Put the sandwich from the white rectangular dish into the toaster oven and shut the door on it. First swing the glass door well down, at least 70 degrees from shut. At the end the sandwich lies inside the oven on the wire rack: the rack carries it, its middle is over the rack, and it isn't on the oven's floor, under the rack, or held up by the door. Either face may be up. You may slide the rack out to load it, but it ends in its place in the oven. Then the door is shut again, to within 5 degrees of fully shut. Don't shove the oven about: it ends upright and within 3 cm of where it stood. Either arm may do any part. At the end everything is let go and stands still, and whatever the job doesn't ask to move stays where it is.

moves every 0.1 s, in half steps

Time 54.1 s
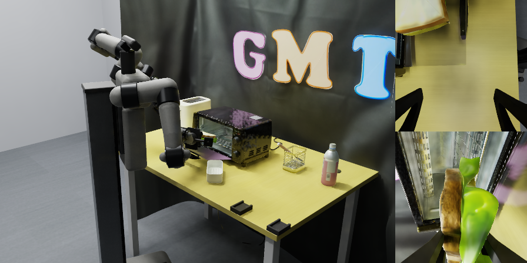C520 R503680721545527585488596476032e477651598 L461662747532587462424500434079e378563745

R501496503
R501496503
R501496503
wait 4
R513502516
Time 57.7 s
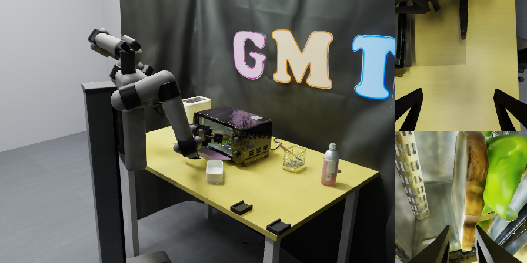C520 R516684745545526585488597477026e488649623 L461662747532587462424500434079e378563745

R525502523500504500500
R530498523
R522496520499502502500
R514498512
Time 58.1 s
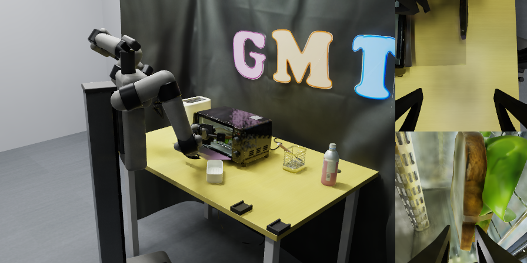C520 R520684749547526584488597477026e488649627 L461662747532587462424500434079e378563745

R513498510
R511502509500502500500
R513502510
R511500509
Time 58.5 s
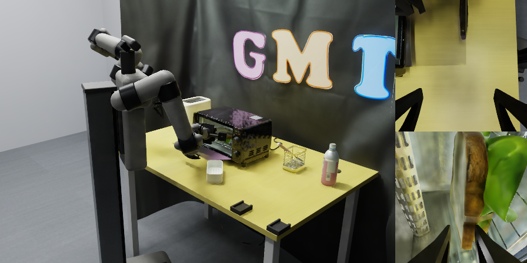C520 R522684751548526584487597477026e488649630 L461662747532587462424500434079e378563745

R514500508
R514500508499502502500
R510500506
R506498502
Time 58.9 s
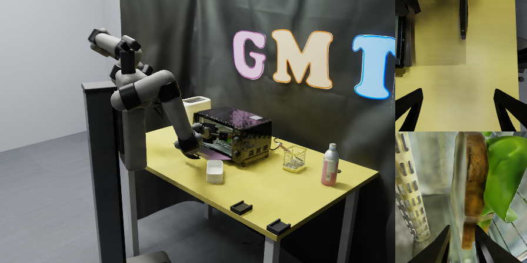C520 R523684752549526583487597478026e488649631 L461662747532587462424500434079e378563745

R504502500
R505502498
R503502497
R503500497
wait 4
R482498480
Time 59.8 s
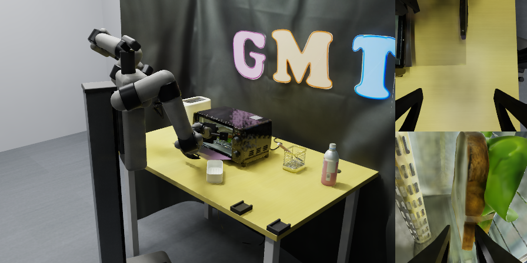C520 R524683752549525583487597478026e488649630 L461662747532587462424500434079e378563745

R465496458
R454504438498500499531
R450514430496500500531
R454512427495502502519
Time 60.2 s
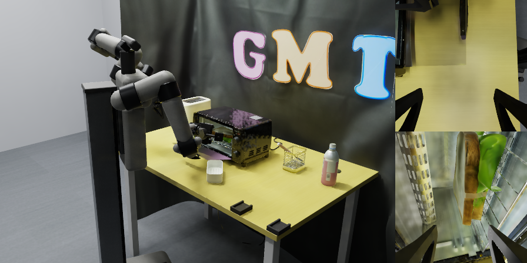C520 R516681741549525584487597479055e488649620 L461662747532587462424500434079e378563745

R471508454
R479510451
R480508436496498500500e505476444
R474508420e505468429
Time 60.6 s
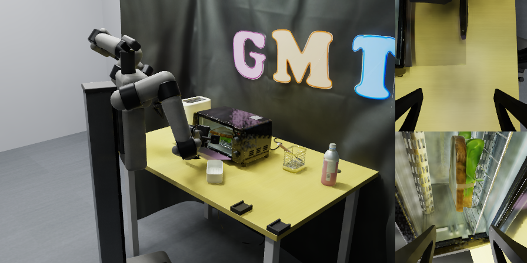C520 R511682731548527583486596477056e487647611 L461662747532587462424500434079e378563745

R486510445
R493500448498500499500
R483498439
R479502423497498503500
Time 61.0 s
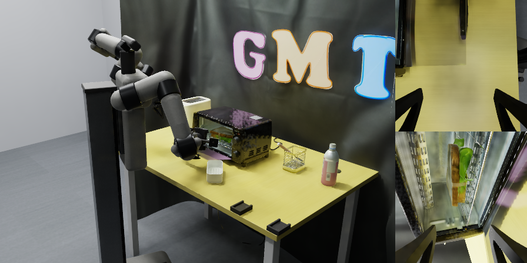C520 R509681719548528583486596476056e487641600 L461662747532587462424500434079e378563745

R487510445
R484506448
R479500440499498502500
R476506421495498502500
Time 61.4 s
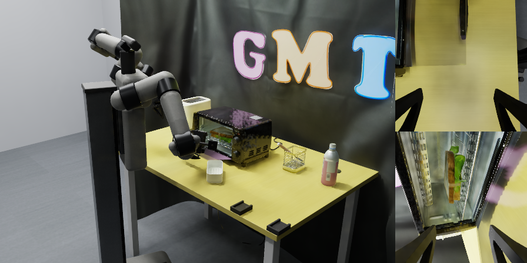C520 R508680708547529583486596474056e486635590 L461662747532587462424500434079e378563745

R483510446
R482510449
R476506441499498502500
R472514424496498505500
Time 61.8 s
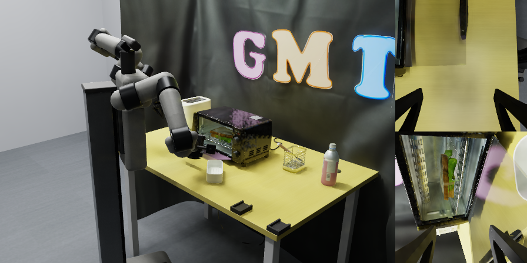C520 R505681697546531583486595472056e483627583 L461662747532587462424500434079e378563745

R481542441
R483564461
R484552481
R509530516
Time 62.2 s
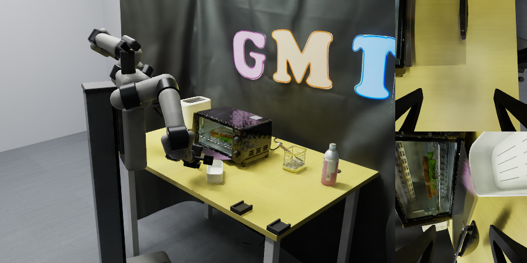C520 R502691690545534583484594470056e481626579 L461662747532587462424500434079e378563745

R534514550
R527512539e498542521
R517490533503498499500e496528511
R515480532
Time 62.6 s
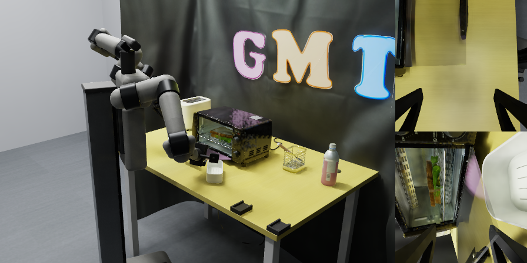C520 R509691697546532583485595471056e482631583 L461662747532587462424500434079e378563745

R520454532505500498500
R526428528510500496500
R540404534516500491500
R552402538516500487500e511498504
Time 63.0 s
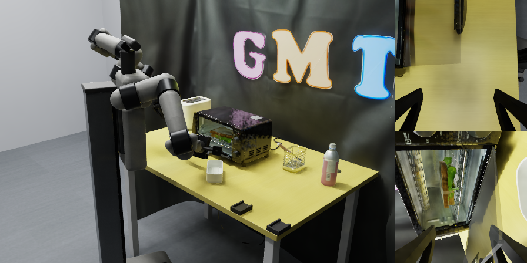C520 R513681702545529584485596475057e484631584 L461662747532587462424500434079e378563745

R561410546516500487500e511512515
R563418551518500488500
R560442550515500491500
R560454550513500490500
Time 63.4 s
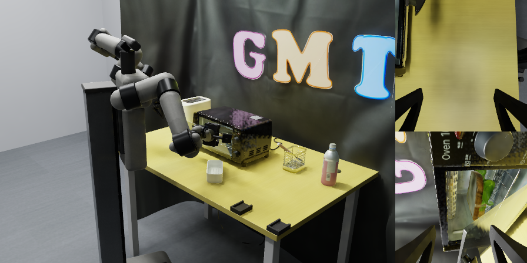C520 R525668711547518587491598485057e486634588 L461662747532587462424500434079e378563745

R542470534509502495500e504530527
R536480529509502495500e498534527
R535488531508500497500
R530494533508498497500
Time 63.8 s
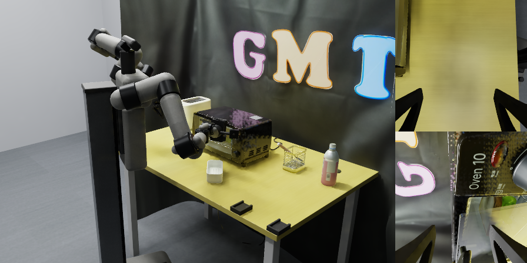C520 R533664717547512587495599490057e487638594 L461662747532587462424500434079e378563745

R528496526505500498500
R509486506e490520504
R491476485e481510482
R472470463
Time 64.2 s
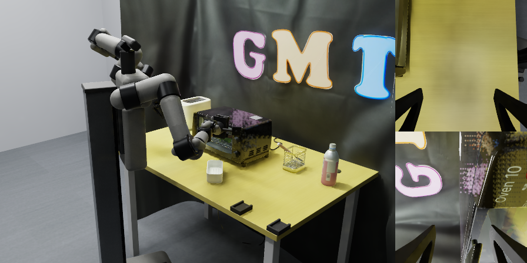C520 R534659718547507588496600494057e487640594 L461662747532587462424500434079e378563745

R463476446
R470478445
R474480453
R486496471
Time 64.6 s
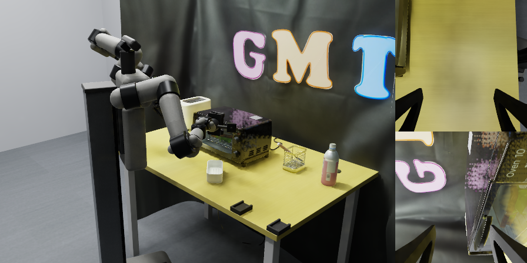C520 R528653709547508588497600493057e484634585 L461662747532587462424500434079e378563745

R497506486
R502510494
R501506496
R501506496
R501504498
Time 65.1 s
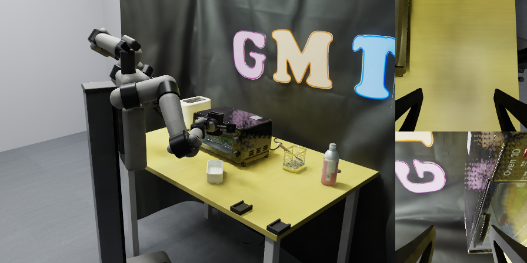C520 R528653708547508588496600493057e484633584 L461662747532587462424500434079e378563745

hold
hold
hold
hold
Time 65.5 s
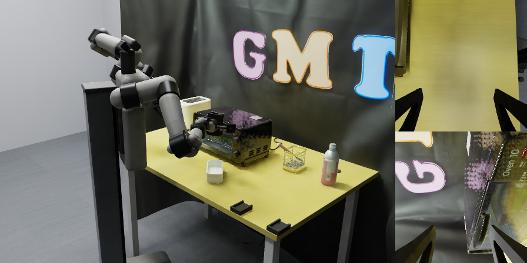C520 R528653708547508588496600493057e484633584 L461662747532587462424500434079e378563745

hold
hold
hold
hold
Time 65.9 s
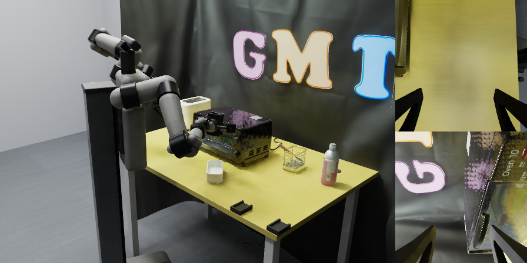C520 R528653708547508588496600493057e484633584 L461662747532587462424500434079e378563745

hold
hold
hold
hold
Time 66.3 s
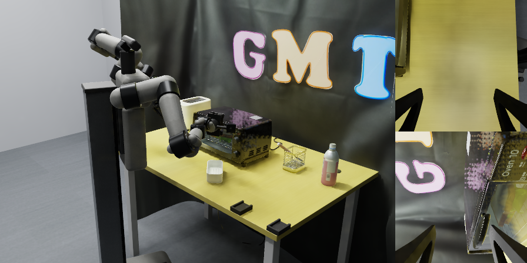C520 R528653708547508588496600493057e484633584 L461662747532587462424500434079e378563745

done
